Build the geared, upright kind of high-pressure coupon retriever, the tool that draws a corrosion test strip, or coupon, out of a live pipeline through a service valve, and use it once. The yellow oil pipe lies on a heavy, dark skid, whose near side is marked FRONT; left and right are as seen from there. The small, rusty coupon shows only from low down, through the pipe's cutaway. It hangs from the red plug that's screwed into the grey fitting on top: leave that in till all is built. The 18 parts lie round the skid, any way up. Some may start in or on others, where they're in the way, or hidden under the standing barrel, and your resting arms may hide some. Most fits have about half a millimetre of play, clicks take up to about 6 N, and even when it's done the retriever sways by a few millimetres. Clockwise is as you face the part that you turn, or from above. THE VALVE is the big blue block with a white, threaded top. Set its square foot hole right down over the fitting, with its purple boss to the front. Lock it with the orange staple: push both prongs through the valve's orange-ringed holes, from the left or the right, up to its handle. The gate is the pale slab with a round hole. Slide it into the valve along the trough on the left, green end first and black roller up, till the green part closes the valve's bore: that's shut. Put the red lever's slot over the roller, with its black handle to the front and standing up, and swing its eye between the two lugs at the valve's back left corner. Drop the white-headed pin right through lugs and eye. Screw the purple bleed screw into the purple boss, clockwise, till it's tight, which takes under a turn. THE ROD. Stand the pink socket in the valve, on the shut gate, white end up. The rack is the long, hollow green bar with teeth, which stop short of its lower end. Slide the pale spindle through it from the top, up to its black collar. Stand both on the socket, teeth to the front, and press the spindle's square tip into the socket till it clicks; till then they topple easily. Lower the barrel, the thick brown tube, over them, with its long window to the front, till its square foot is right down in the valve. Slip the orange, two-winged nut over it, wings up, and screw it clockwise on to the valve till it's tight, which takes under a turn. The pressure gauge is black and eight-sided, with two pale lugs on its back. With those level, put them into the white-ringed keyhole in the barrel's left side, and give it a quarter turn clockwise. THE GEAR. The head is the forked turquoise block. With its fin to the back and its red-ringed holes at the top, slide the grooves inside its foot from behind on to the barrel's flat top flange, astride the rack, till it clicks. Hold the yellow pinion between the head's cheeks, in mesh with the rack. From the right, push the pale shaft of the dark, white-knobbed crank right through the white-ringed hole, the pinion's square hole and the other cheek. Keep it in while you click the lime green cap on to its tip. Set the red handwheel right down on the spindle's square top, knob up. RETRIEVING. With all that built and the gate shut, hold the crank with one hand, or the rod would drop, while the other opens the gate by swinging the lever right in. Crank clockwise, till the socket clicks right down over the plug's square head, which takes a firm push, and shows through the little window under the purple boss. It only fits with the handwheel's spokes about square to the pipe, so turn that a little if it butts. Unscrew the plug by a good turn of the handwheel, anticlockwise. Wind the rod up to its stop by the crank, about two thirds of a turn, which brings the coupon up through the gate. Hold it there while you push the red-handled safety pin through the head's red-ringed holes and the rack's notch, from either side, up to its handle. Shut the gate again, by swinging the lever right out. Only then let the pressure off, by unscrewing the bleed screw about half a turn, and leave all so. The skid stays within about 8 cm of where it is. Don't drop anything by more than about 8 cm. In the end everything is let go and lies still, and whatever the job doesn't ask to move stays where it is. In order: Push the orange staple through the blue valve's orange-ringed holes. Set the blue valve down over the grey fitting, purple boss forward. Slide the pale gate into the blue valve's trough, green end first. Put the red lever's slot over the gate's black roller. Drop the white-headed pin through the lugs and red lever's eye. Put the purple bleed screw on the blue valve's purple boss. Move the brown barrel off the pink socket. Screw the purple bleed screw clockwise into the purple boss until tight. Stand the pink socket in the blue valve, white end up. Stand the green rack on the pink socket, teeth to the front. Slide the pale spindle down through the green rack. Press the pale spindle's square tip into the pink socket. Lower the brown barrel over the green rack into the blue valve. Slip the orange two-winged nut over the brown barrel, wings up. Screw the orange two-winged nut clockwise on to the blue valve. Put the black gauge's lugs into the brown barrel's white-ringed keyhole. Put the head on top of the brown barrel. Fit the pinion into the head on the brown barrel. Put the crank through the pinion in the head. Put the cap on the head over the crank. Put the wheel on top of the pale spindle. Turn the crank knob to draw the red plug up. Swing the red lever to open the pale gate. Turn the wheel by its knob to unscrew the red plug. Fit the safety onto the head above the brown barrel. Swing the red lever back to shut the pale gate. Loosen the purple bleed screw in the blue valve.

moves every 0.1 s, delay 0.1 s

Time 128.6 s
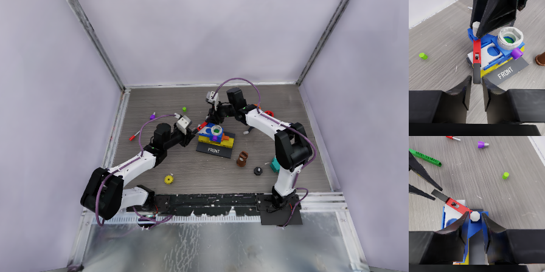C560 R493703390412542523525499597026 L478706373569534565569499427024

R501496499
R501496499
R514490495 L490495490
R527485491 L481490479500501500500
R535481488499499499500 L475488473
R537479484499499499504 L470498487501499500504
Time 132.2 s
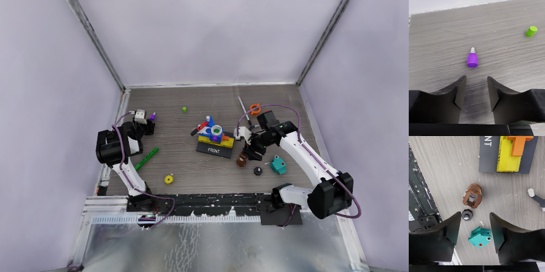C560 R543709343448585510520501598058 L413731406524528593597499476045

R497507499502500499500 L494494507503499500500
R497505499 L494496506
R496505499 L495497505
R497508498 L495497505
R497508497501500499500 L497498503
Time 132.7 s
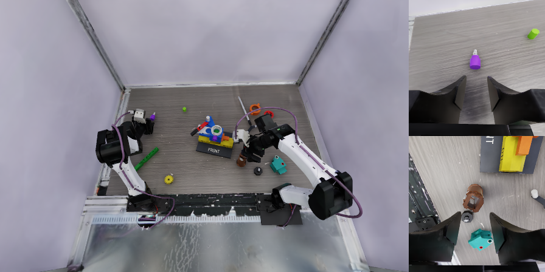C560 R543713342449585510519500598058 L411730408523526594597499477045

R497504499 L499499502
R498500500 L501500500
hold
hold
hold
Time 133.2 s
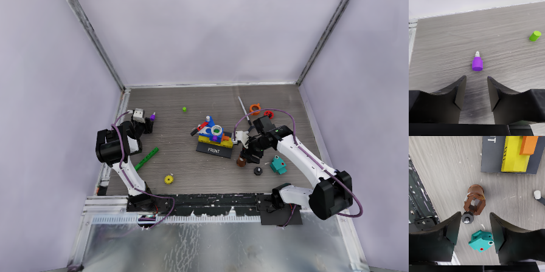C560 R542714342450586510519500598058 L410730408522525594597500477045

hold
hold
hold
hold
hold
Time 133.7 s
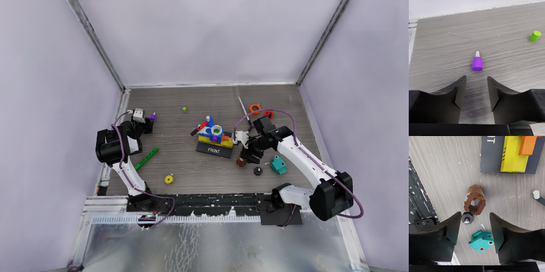C560 R542714342450586511519499598058 L410730408522525594597500477045

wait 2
R498503501 L503506511
R495506502500499501500 L505512522
R494508502500498501500 L508516531
R494509502 L509515531
R495508502 L508509523
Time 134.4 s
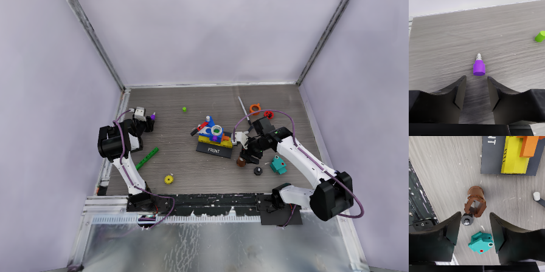C560 R541715342449585511519498598058 L411734414523526594597499476045

R494509502499498500500 L503502515
R494510502 L499498508502498501500
R493511503499498500500 L498497505
R494512502 L498498504
R494511503 L498498503
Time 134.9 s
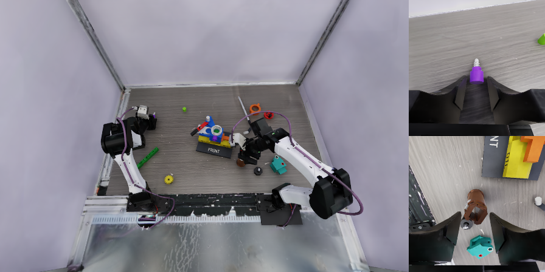C560 R539718342449585510516498599058 L413736418524526594597499475045

R494511503 L498499503
R495508503 L499499503
R496508503 L499499502
R496509503
R497508502
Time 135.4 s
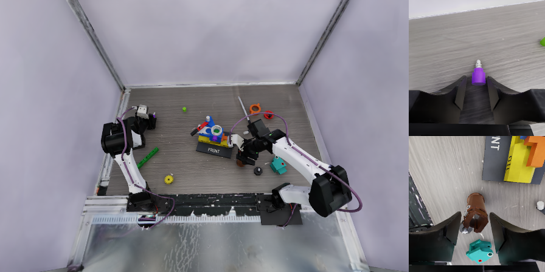C560 R538720342448585510516498599058 L412735419523525594597499477045

R497510501
R496509501
R497508501
R498507501
R499504502
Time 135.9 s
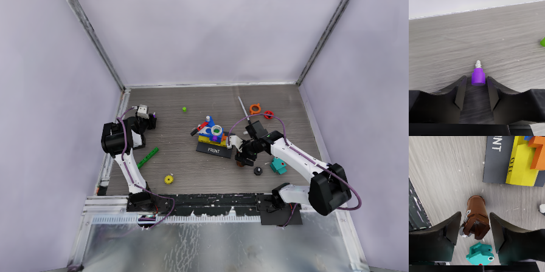C560 R537723342448585510515498599058 L412735419522525594597500477045

R500504501
R500503501
R500504501
R500503500
hold
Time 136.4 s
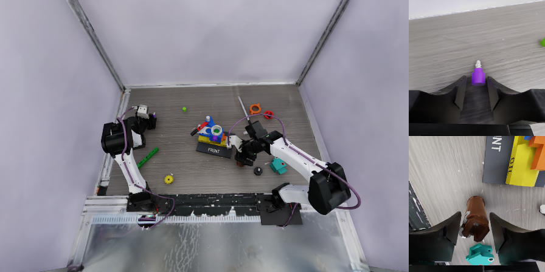C560 R536723342449585510516498599058 L412735419522525594597500477045

hold
hold
hold
L501500500500500500460
L501500500500500500460
L500500500500500500467
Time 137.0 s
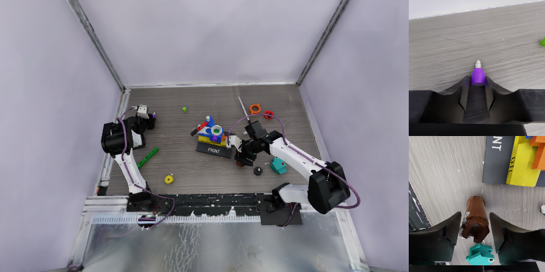C560 R536724343449585509516499599058 L412735419522525594597500477029

L500500500500500500476
L500500500500500500476
L500500500500500500476
R500500500500499500460 L500487498498500499490
R500500500500499500460 L500474497497500499490
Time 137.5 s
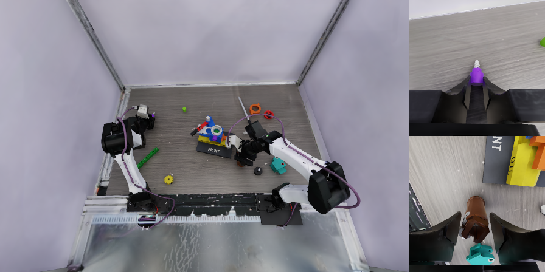C560 R536724343449585509516499599054 L412735419522525594597500477025

R500497499499500500460 L505464482498500512490
R501493498499500500461 L509455469500501525490
R501490498499499500461 L523455458501502528490
R501486499499499500461 L534465454499503526490
R501483499 L541475457497502517490
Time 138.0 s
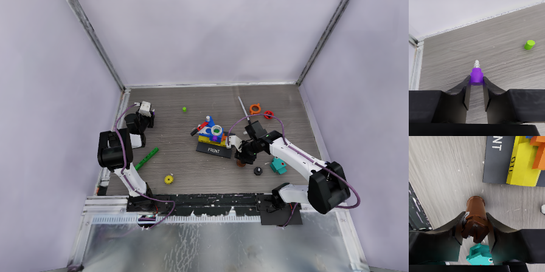C560 R536724342449586509516499599040 L416721413520525595596513476025

R500480501 L543482459496501510490
R499478502 L545486461495500502490
R499477502 L546488463495499496490
R498476503 L548489464495498489490
R498476503 L549490464494497484490
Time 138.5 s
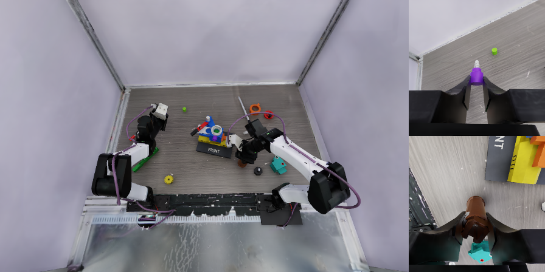C560 R537721341450587507516501599040 L439705400526523594592525468025

R498475503 L549492463493497480490
R499476502 L549492464492497477490
R499475501 L547493463491497474490
R499475501 L547494462490497471490
R498474502503500502490 L546495460489498469490
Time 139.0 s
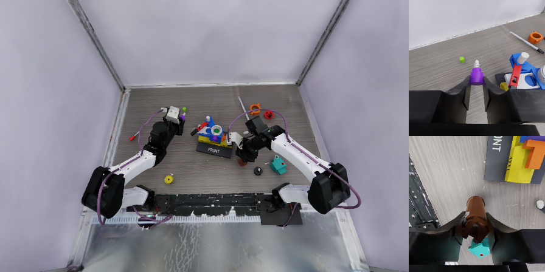C560 R537716342451587506516502599040 L466695386538517591592498462025

R498474503503500502490 L545494459488498466490
R507479524503513501490 L543494458486498463490
R517484543502527499490 L542493457484498461490
R528489559502538499490 L538493458483498459490
R535494567501543498490 L534493459483498458490
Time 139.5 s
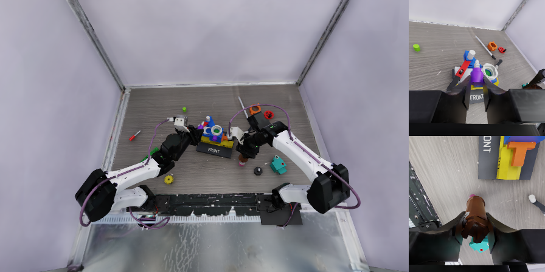C560 R539712346452587512527501596040 L489691368550512586580457459025

R538494567503543499490 L526497462482497458490
R540492567504543499490 L522501464481497458490
R544492566506543500490 L513520472481494464490
R549493565506544500490 L507540479481492471490
R554494562507544500490 L497545492486490482490
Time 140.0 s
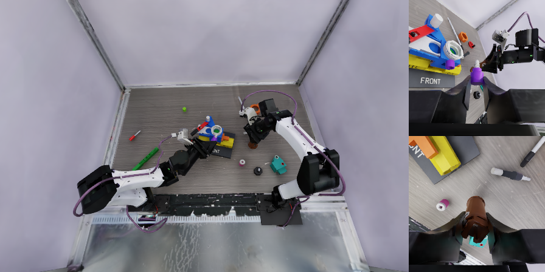C560 R552715365466589529568502574040 L502690352557506582553421469025

R558494560507544500490 L490537502492489490490
R562494556508543500490 L487521509497489495490
R565494554509543500490 L487517510500490498490
R565494548509540500490 L489515508500493501490
R564494544509538500490 L490513507500495502490
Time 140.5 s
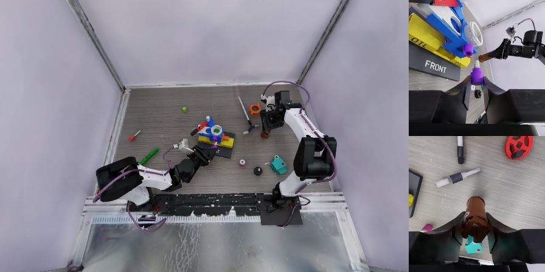C560 R575719383488590543597501525040 L503707350550511586546412485025

R559493537509533499490 L492506508500496501490
R555493533509529499490 L493503509501497501490
R539490525508520498490 L494505508500497502490
R525487520508512498490 L494506507500497502490
R514485516507507498490 L495504505
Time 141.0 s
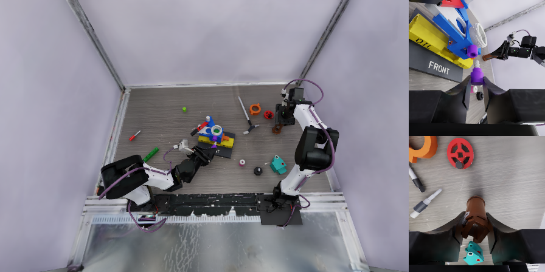C560 R592722391504589546600500490040 L502708352548511587546412486025

R510484515507504498490 L495504504
R509485514506503498490 L495504504
R509485514506503497490 L495503504
R508487512506502498490 L495504504
R506492508504502498490 L495503503
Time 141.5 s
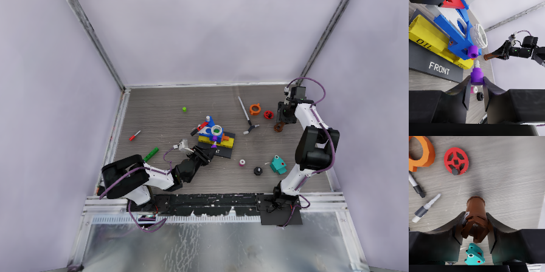C560 R594720394507587549599500487040 L502708352548511587546412486025

R504497503 L496503502
R501498500 L498503501
L498503500
L498503500
L498502500
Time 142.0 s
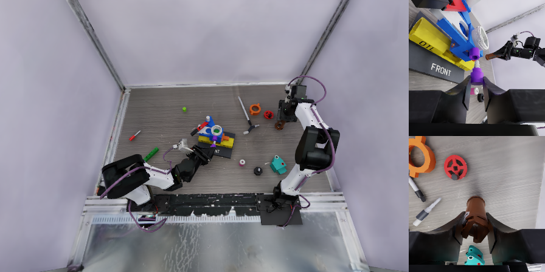C560 R595719395508586551599499486040 L501709353547511588546412486025

L499502500
hold
hold
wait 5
R501502501 L499499501
R501505501 L498499502
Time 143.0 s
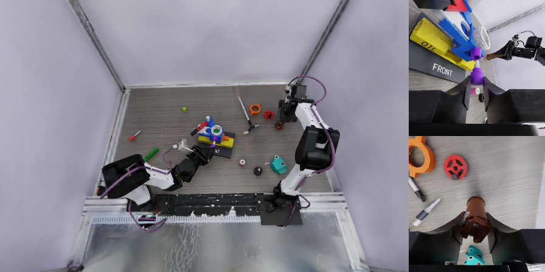C560 R595719395508586551599499486040 L501709353547511588547413486025

R501508501 L498499503
R501511501 L499499503
R501512499 L501498501
R501516497 L503498499
R500519495 L504498498
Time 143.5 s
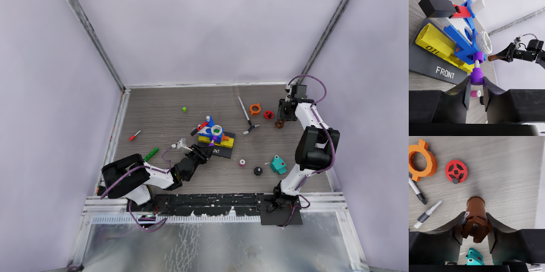C560 R595718397509584553599499486040 L499709355544512589548413488025

R500522493497500500490 L504498497
R500525491496500500490 L504498498
R500523491496500501490 L504498498
R500519492496500500490 L503498498
R500516493496500500490 L503498498
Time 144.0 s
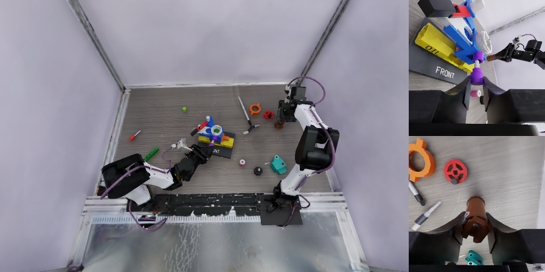C560 R595720397509584554599499485040 L500709355545512589548413487025

R500516493496500500490 L502498499
R500517492495500501490 L501498499
R500517492495500501490 L501498499
R500516492496500501490
R500514494496500501490
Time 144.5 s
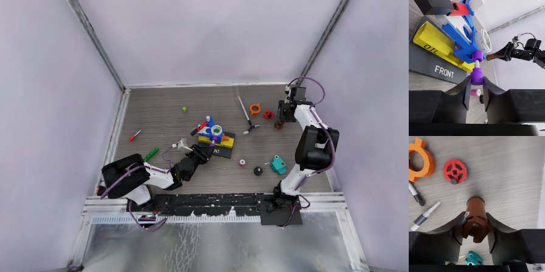C560 R595721397509584553599499485040 L500709354546512588548413487025

R500509496
R500503500
hold
hold
hold
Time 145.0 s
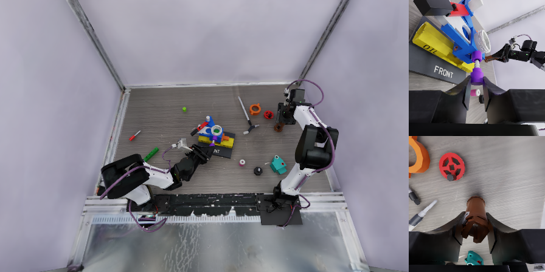C560 R595724395509586551599499485040 L500709354546511588547413487025

hold
R499500501500500500521 L501501502500500499490
R500499501500500500521 L503501502499500498490
R499496497500500500520 L504501503499501497490
R498490494 L504500503499501495490
R498485492 L504500504498501493490
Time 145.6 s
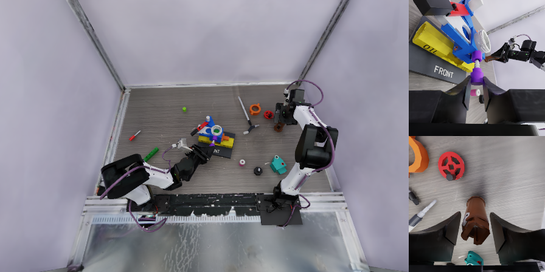C560 R595725395509586550599499485059 L500709354546512588547413487025

R497481489500500500500 L504498505498500492490
R497476487 L503497505498500491490
R497472487 L503497505498500491490
R497470488 L503497505498500491490
R498469489 L502498506499500491490
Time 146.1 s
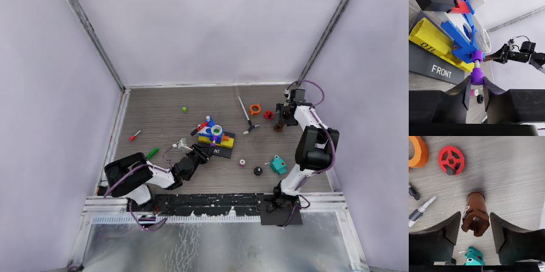C560 R595723392508587549599499485059 L501710355547511587543411488025

R498469490 L502498505499500491490
R498468491503499499500 L502498505498500491490
R492468492508494501505 L502497505498500491490
R485469493514489503505 L501497505498500491490
R480471490517485504509 L501498505498500491490
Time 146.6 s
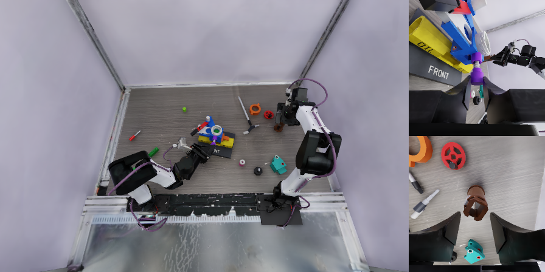C560 R594717389508586550599499486062 L501709356548509587537408489025

R476478487517483504506 L502499505498500491490
R471479486520479505509 L501499505498500492490
R466478487523476506505 L501500506498500492490
R459474482528470508509 L499504505501500505490
R454469480532467509506 L498508505503500518490
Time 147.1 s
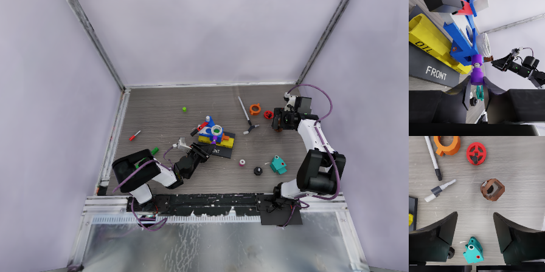C560 R586712382492576565600507504074 L502710357548508587532406491025

R451467478534464510509 L498507504505499527490
R448467476535463510506 L498506504507499532490
R448468475535462510509 L499506503507499533490
R448470473535463510506 L498506503508498533490
R451471473534464509500 L497505503508497533490
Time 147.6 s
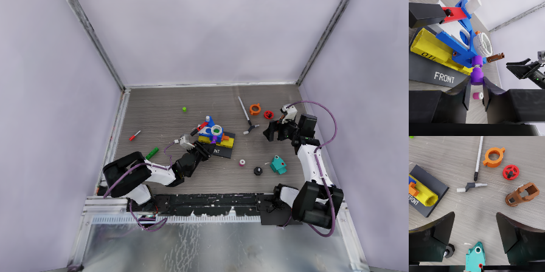C560 R571705373459547578591511541086 L502710358546514587555418484025

R453471473533466508500 L496504503508497534490
R459475474529470506500 L496503503508497534490
R463481474525473506500 L496502504508497534490
R474486481518480504500 L497502504508497533490
R483489487511487502500 L497501504509497533490
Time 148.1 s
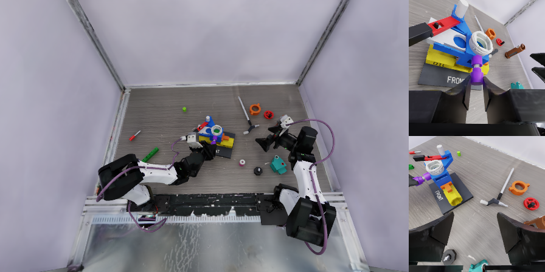C560 R559700365434520572574503567088 L502709358541520589578442478025

R490491492507492501500 L497501504509497533490
R492494494504494501500 L497500504509497532490
R494496494503495501500 L498501504509497532490
R494497494502496501500 L498500504509497532490
R495499495501497501500 L498500504509497532490
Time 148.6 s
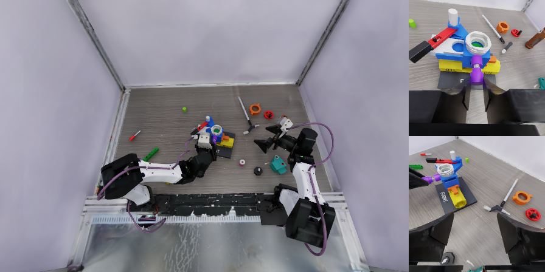C560 R555697363427513567567497574088 L502709358532525591594480473025

R497500496 L498500504509497532490
R498502497 L498499504509497531490
R499502499 L499499504509497531490
R500502499 L499499504510496531490
L500498503510496531490
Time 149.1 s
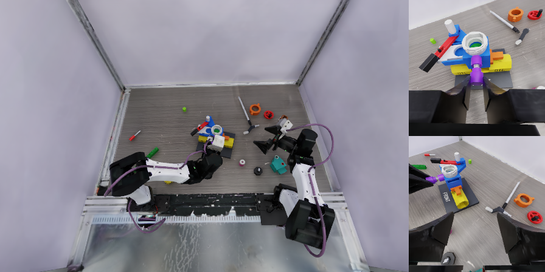C560 R554697362425511565565497576088 L502708358523525594594518472025

L500498503510497531490
L500498503509497531490
L500498503509497530490
L500498503509497530490
L501497503510497530490
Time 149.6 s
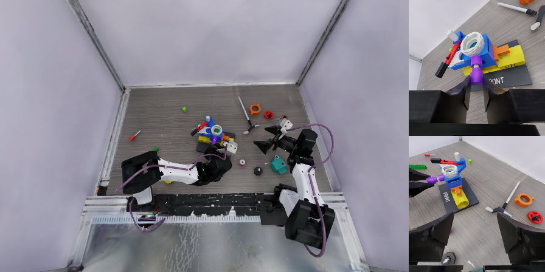C560 R554697362425511565565497576088 L502708358514522596581554476025

L501497503510497529490
L502499503509497527490
L503501502509498525490
L503500502506498517490
L503500502504498509490
